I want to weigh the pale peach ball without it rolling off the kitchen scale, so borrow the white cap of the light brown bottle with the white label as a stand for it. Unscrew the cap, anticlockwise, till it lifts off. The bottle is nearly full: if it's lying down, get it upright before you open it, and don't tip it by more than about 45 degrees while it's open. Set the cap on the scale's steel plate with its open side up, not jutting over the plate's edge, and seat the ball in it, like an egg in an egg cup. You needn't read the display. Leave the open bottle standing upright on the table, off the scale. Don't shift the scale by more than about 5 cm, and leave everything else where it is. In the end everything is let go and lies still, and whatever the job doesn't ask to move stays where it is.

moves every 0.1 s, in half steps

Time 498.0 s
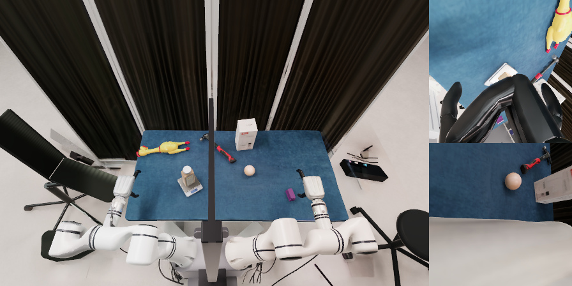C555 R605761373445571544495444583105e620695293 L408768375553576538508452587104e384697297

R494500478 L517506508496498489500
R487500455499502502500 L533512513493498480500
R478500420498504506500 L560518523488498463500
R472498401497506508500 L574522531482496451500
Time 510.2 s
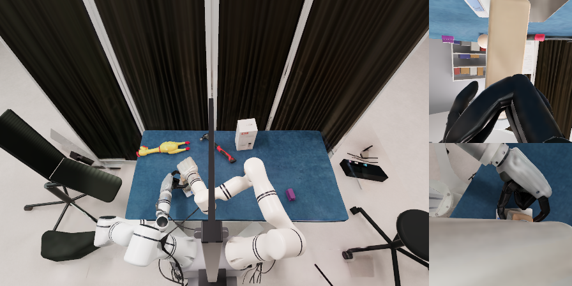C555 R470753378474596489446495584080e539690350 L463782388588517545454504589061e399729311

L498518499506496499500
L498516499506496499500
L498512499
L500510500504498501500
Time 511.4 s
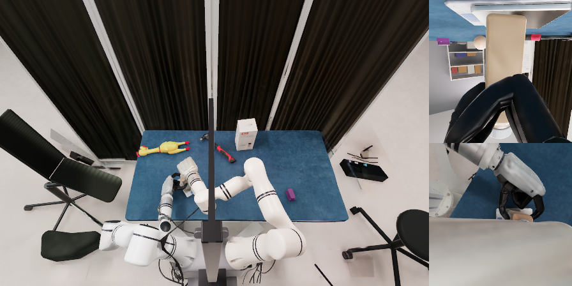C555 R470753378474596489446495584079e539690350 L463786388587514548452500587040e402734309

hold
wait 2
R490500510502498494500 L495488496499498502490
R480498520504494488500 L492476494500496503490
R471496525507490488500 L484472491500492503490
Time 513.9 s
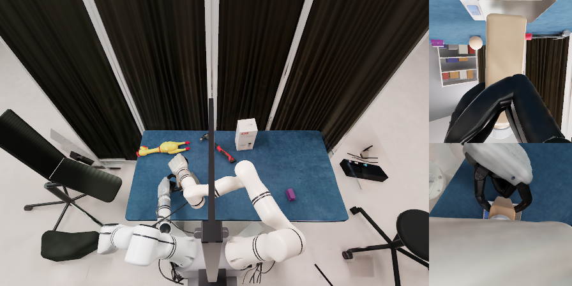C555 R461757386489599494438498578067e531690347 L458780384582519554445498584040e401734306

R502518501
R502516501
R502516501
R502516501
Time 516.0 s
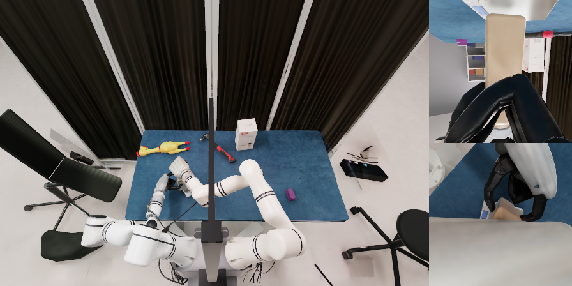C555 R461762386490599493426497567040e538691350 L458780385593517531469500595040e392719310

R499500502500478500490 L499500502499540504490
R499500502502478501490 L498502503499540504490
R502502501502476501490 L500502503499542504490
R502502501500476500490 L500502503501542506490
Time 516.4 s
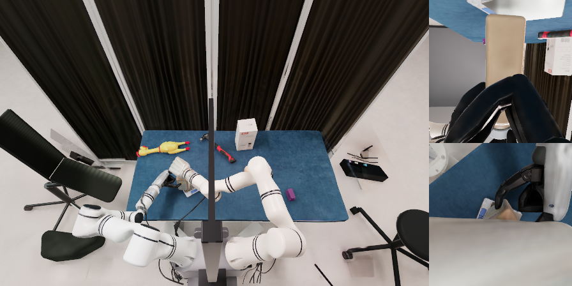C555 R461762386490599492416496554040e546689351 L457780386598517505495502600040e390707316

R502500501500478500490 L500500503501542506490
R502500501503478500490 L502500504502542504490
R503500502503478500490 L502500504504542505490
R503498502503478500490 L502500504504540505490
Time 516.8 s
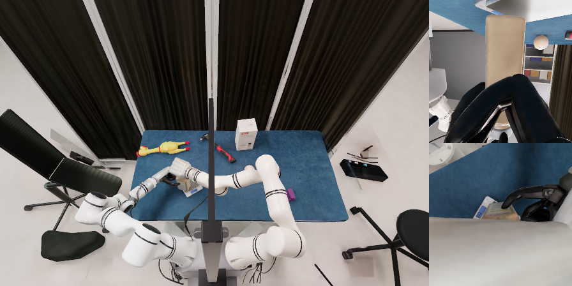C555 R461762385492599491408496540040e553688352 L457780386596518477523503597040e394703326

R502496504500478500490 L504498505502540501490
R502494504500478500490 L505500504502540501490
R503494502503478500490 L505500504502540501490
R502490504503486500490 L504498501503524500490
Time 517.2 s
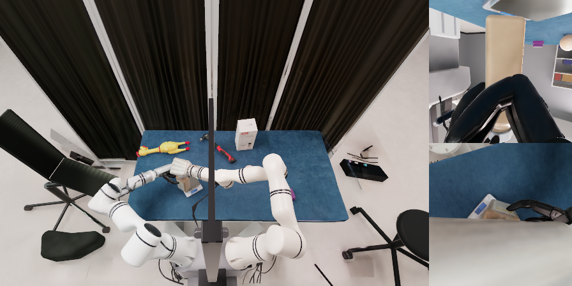C555 R461761385493599491403496526040e559687352 L458780387587518454546504588040e402706335

R502488504 L504498501504510501490
R500490503
R502488504
R500486503 L501498498
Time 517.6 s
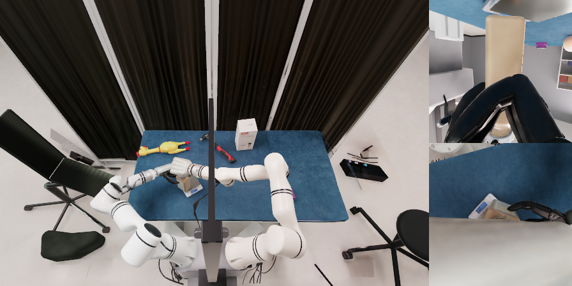C555 R462759385493599491403496524040e560686352 L458781387585519452549504587040e403708335

R502486504 L503496500
R500492503 L502496501
L499496504
L498498503
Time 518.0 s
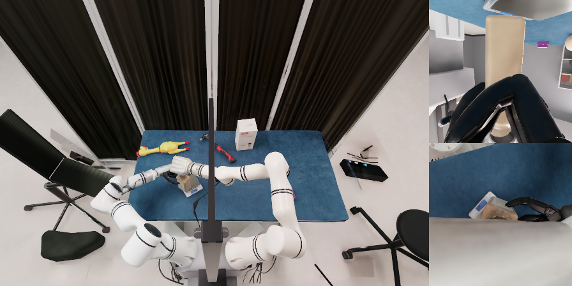C555 R462757386493599492403496525040e560684352 L458780387585518451549504587040e403708335

L498498503
hold
R501498498490508503490 L490500503501494498490
R501494498482514507490 L484500505501490498490
R502488501473522509490 L470502510500484500490
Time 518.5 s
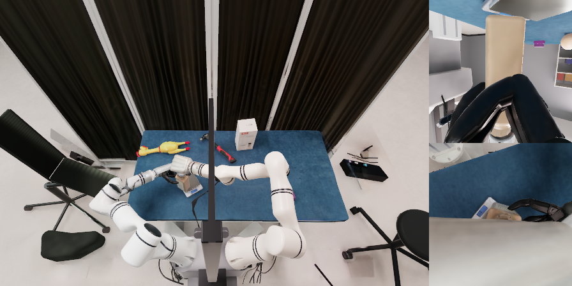C555 R462757386491599486405495530040e559683352 L457780387587518454546502589040e402708334

R500484503466528512490 L463502512500480500490
R504484505465532513490 L455502513498478499490
R505490504463534515490 L455500513498478499490
R505496504462534514490 L453498515501476498490
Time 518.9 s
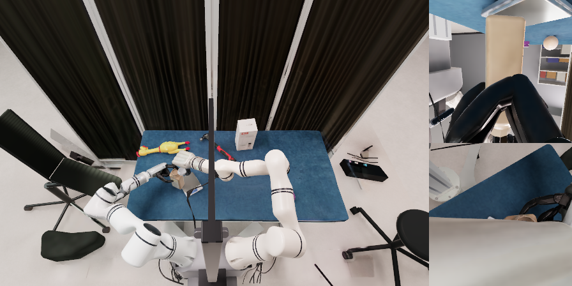C555 R463755386474589462416498554040e558678352 L448780391593518469532502595040e398707330

R503496502463532512490 L453498515501476498490
R503500500463532515490 L452500516498478499490
R504502498463532515490 L452498516500478500490
R504506498463534515490e500494500 L452498516501478498490
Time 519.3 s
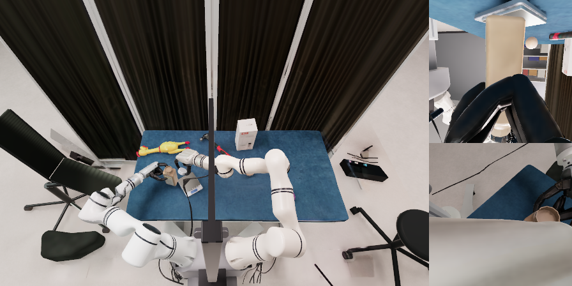C555 R463755386454573449430506572040e558677352 L439780394597517483517501599040e395706326

R504506495463532515490 L452500514500478497490
R502508491463530515490 L453502512500478500490
R501508488461530515490 L454502510500476500490
R498508483459530517490 L460502507500476497490
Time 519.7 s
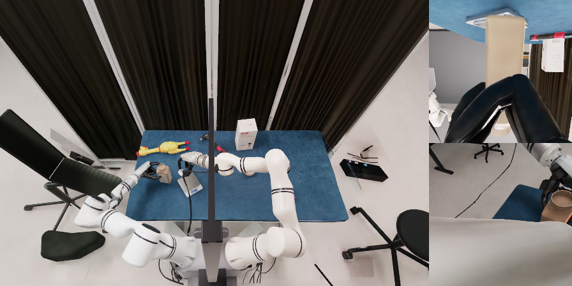C555 R463756384435552444446521582040e559677352 L430780397599517499501501600040e392706321

R496508479459528517490 L462504504500478497490
R494510475459528517490 L468510499500478497490
R492508474458528518490 L472512497501478498490
R492508471457526517490 L479516491500478497490
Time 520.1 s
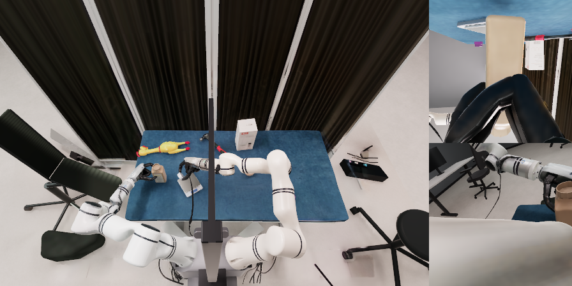C555 R462757380421530447458536583040e560679352 L424781397598517512488500599040e390706317

R492508471457526517490 L484518491500478497490
R491506473457526517490 L491520488498478496490
R493506472458526516490 L494520488499478494490
R493502480463524512490 L498518489501480496490
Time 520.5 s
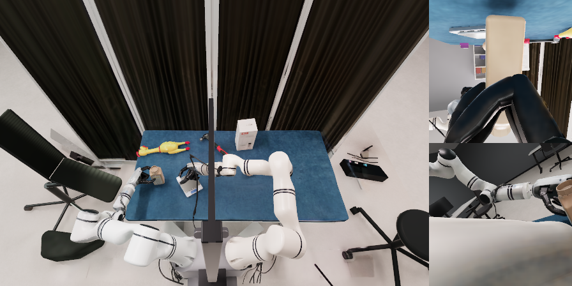C555 R461758374409504459468558575040e563683352 L420786395594516529471500596040e389710311

R496502482470520510490 L502516491501484496490
R497502490478516509490 L504508495501488496490
R499504492484510505490 L502508497500492497490
R499502494489506504490 L504504498
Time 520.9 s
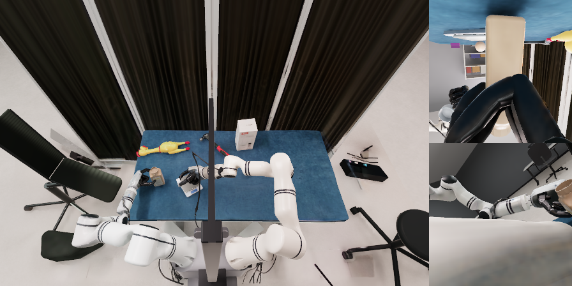C555 R460759372405494468472567569040e564686352 L420788394592515536464500593040e389713308

R498500496493504502490 L504502498501496498490
hold
hold
hold
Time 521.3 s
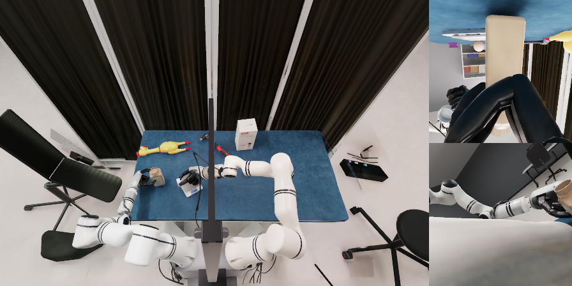C555 R460759372405493470473568568040e564686352 L420788394592515537462500593040e389713307

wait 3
L500506500
L500512500
L500516500
L500516500
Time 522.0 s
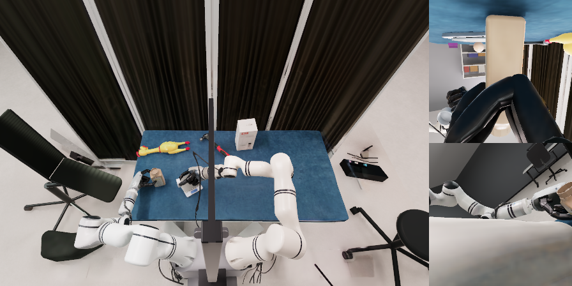C555 R460759372405493470473568568040e564686352 L421790394592514538462500593040e390716307

L500514500
L500514500
L501512498
L500500500500500500490
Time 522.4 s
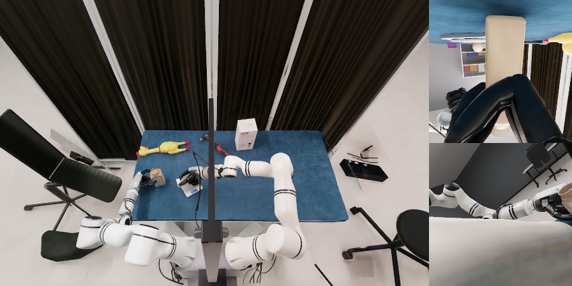C555 R460759372405493470473568568040e564686352 L421790394592513538462499592040e390717307

hold
hold
hold
hold
L498502499500500500540
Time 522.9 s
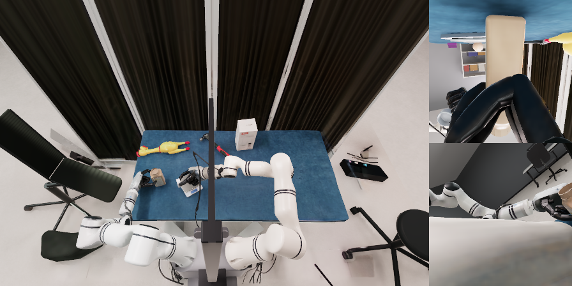C555 R460759372405493470473568568040e564686352 L421790394592513538462499592041e390717307

L498502499500500500540
L500502500500500500539
L500504500499500502515
L500504500499500502508
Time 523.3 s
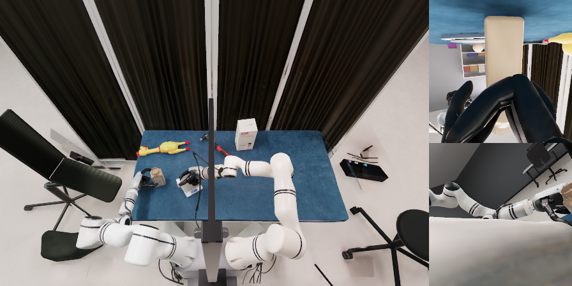C555 R460759372405493470473568568040e564686352 L420790394592513538462498592075e390717307

hold
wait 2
L480490490501500498506
L459482481501500498506
L450452470514502505500
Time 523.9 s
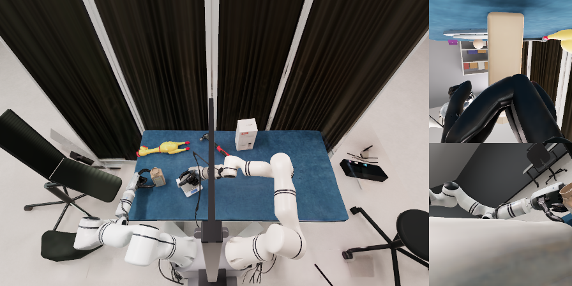C555 R460759372405493470473568568040e564686352 L416787392592511538462497592079e389715305

L461422462527504508500
L506406456534506505496
L544406456536506505500
L578418451536506502500
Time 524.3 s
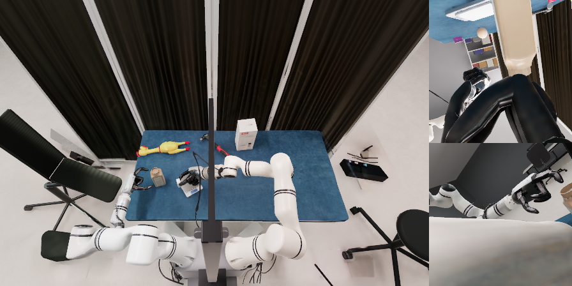C555 R460759372405493470473568568040e564686352 L418772385593508536466477591079e387712298

L587432446533504500500
L601450441531504499495
L605462439531504499495
L609476453532504497500
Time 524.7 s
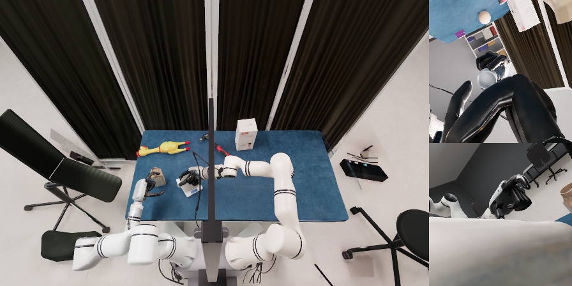C555 R460759372405493470473568568040e564686352 L440761372594501534470453583077e391722291

L610482468531504499500
L586492490521504499493
L560496503511502498493
L537498511504500501494
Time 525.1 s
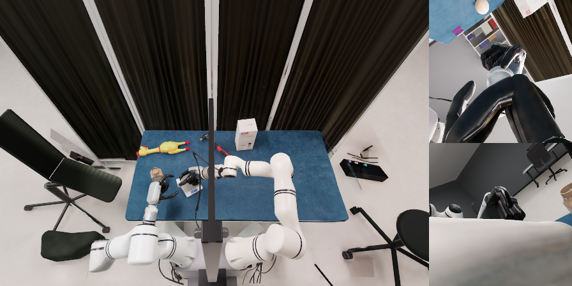C555 R460759372405493470473568568040e564686352 L455759371595497532472443577069e398733291

L528496509
L516498505
L510500503
L505500504500500500460
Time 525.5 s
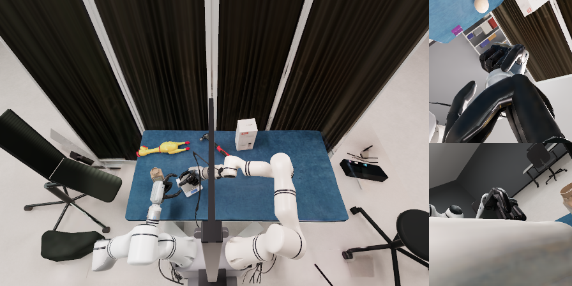C555 R460759372405493470473568568040e564686352 L458759371595496532472443577054e399735292

L503500502500500500460
L499498502500500500464
L499498502500500500465
L500498500500500500465
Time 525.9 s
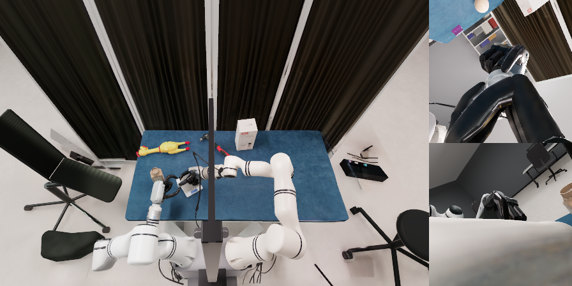C555 R460759372405492470473568568040e564686352 L458759372595496532472443577041e399735292

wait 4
R500500500500500500530
R500500500500500500530
R500500500500500500524
R502500501500500500506
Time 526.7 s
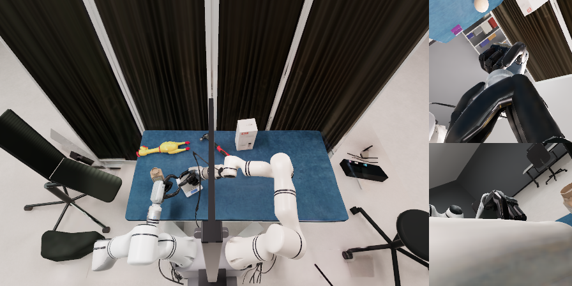C555 R460758372405492470473568568057e564686352 L458759372595496532472443577041e399735292

hold
hold
hold
R524502511502500497513 L490506503502502507490
R548504519504500491513 L484510505502504514490
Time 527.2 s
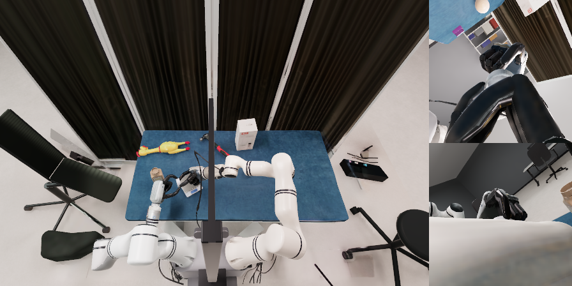C555 R461759372405493468473568568061e565686352 L458759372595497531473442577041e399734292

R579508535512500474516 L483516515504512531490
R597512541518496461511 L492522524504518544490
R602512545522496454512 L497528533505520549490
R598514542521498453509 L503528535505520549490
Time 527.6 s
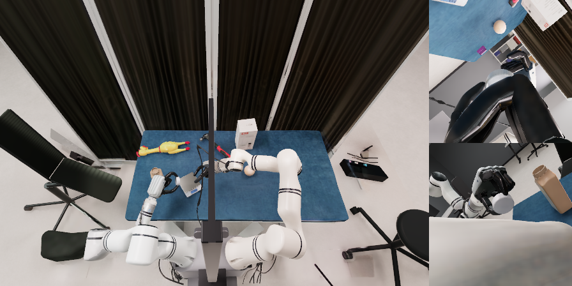C555 R482762381408524468490564576076e568675351 L456764377595525520501436576041e394726301

R602518545521494453512 L506532538504520551490
R606520549521494453509e492476497 L508534539504522551490
R610524551521494453510 L508540539505522549490
R610526551518490453508 L511542538505522549490
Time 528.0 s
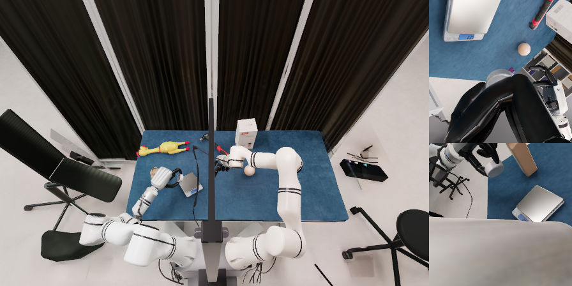C555 R500766389421553469504555583086e566670350 L458770384584553510530438572041e392718310

R610528554517488455510 L515546534504524548490
R607532554517488458508 L514548531504526548490
R605536550517484458508 L512554527504526548490
R605538550518482456506 L513552523504526548490
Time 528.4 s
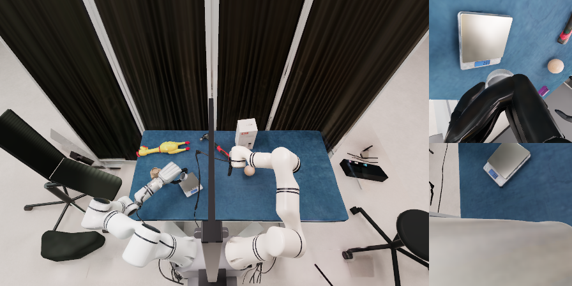C555 R526773401447580471511540591095e563671351 L461781391560580498564454561041e395711324

R601540549520480455506e491536508 L514554518504526548490
R595542547520478455500e491546508 L512554517504528548490
R587544541518478456500 L512554514505528546490
R579544535518478456500 L510552513506528548490
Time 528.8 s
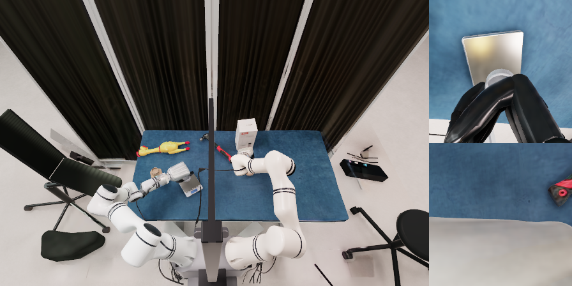C555 R544781410479595478507524597097e561680352 L464791394529595492586477545041e401705334

R555538524516482462500 L508550509504522541490
R539530515515486467500 L505546506505518534490
R523520510513490477500 L503538502503514525490
R515516507509492482500 L506532499501512518490
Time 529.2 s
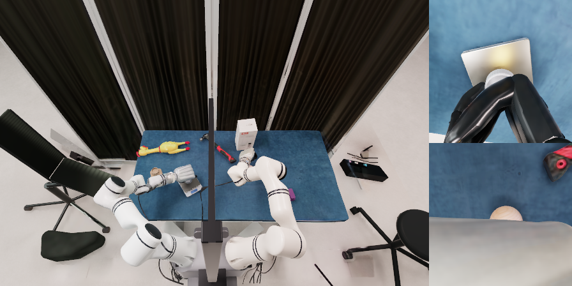C555 R551787413501599487502513599097e555688352 L465799396507600493594496534041e406703340

R511508506507496488500 L502522501500506513490
R506508502503498492500 L501516498500504507490
R503502502 L500508497
L502504497
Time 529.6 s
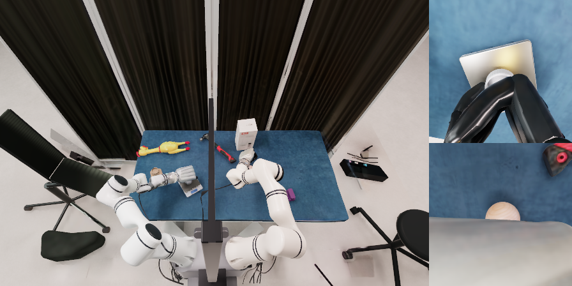C555 R552788414505599489502511599097e553691352 L465801396503600493595500531041e408703341

hold
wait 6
L500506500
L500512500
L497514500
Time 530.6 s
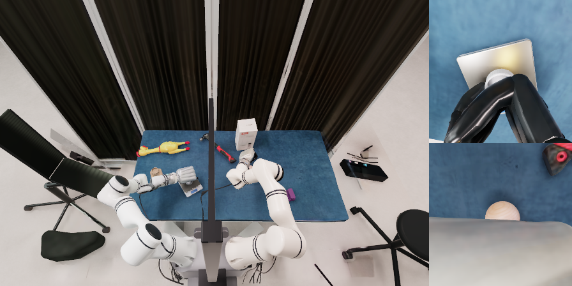C555 R553788414506599489502511599097e553691352 L466803396502600493595500531041e409704341

L497514500
L497514500
L500500500
L500500500500500500490
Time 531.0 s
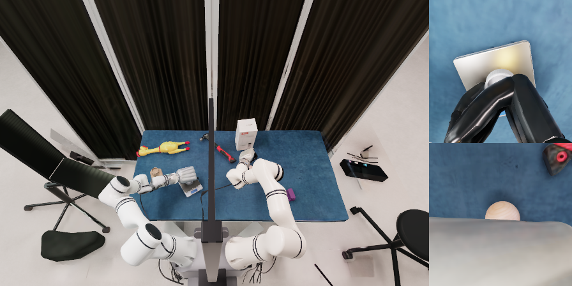C555 R553788414506599489502511599097e553691352 L466803396503600494595499531041e409706341

L499500502
hold
hold
hold
R501516498 L497500500500500500525
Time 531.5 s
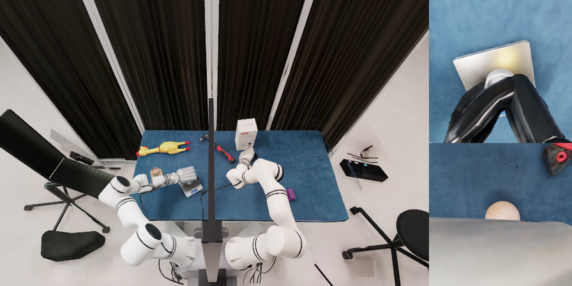C555 R553788414506599489501510599097e553692352 L466803396503600494595499531041e409706341

R502532497 L497500500500500500525
R503546492499500502491 L500500500500500500520
R502548494499500502491 L500500500500500500506
R502542494500500500491 L500478500500500500507
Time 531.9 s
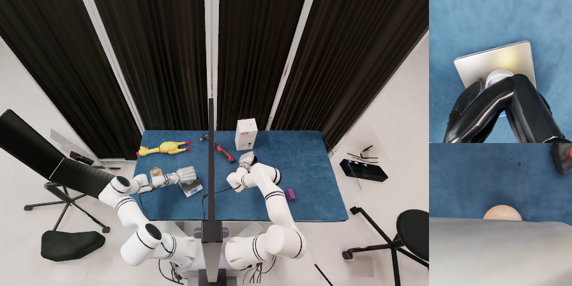C555 R554796413506599489501511599094e553698351 L466803396503600493595499531053e409704341

R501534496500500500494 L497458500500500500507
R502524497 L482416507500500500514
R501518498 L466388509502498501513
R500510500 L442378516504500501517
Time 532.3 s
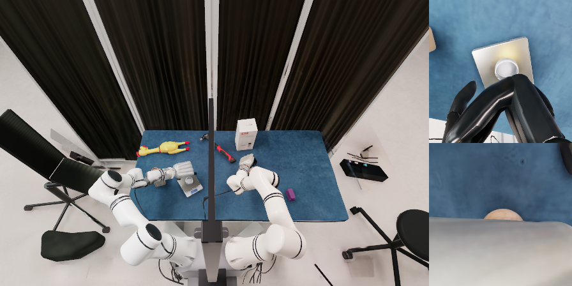C555 R554801413506599489501511599089e552703350 L462786396504600493595499531068e406690340

R498508499 L428382515502500501512
R500502500500500503460 L429400514503500502509
R500502500499500502460 L440414512503500502505
R502500501500500500460 L455440506
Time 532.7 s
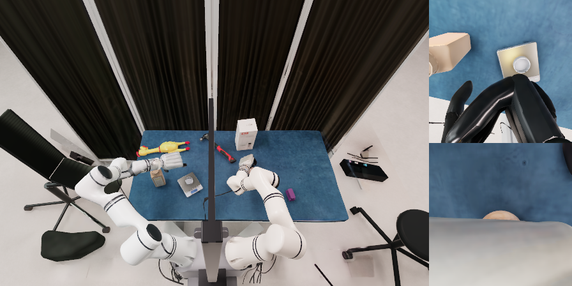C555 R554802412506599489501511599058e552703350 L450768398503600493595499531076e404675336

R500500503500502500460 L466452509
R500500500500500500460 L480472503
R498500499500500500460 L488480503
L493490502
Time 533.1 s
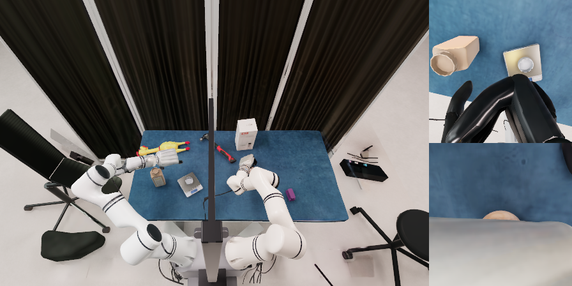C555 R554802412506599489501511599058e552703350 L447763399503600493595499531076e404671334

L496494502
hold
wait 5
R483482499498494506490
R467464497497488510490
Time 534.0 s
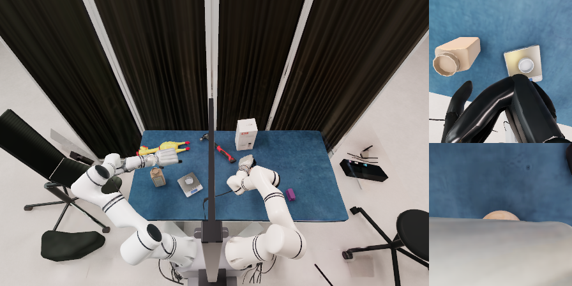C555 R551800411504599487499513599058e553700350 L446762399503600493595499531076e404671334

R436444501499478517490
R411438498499470522490
R391452495497468523490
R386464494499470522490
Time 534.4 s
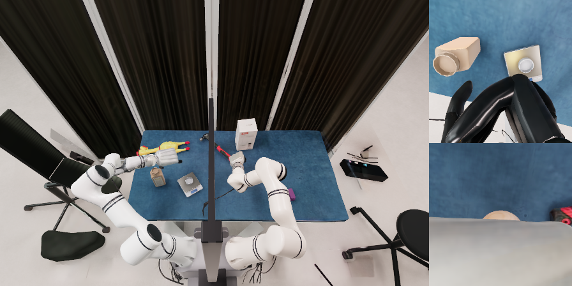C555 R533791409492598485478513597058e556689352 L446762399503600493595499531076e404671334

R381476487497472520490
R381478485495474519490
R381482482497476518490
R379484481497476518490
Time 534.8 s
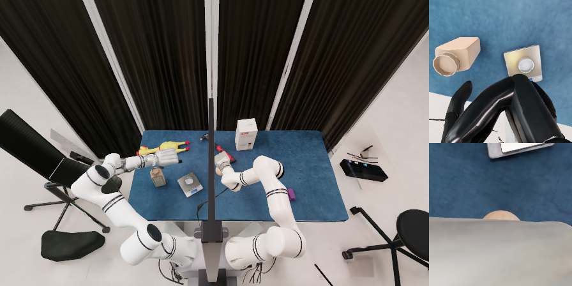C555 R509787406482596480459512591058e553687352 L446762399503600493595499531076e404671334

R379490478497474518490
R380490476497474520490
R379496473497474520490
R381500472496472522490
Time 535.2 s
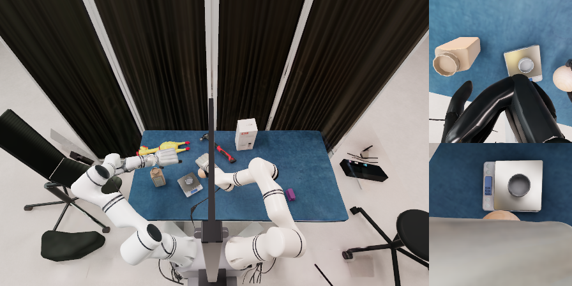C555 R484786401473592473442507581058e549691352 L446762399503600493595499531076e404671334

R398510475495472519490
R422520481495476516490
R448524486496482512490
R463524486498486509490
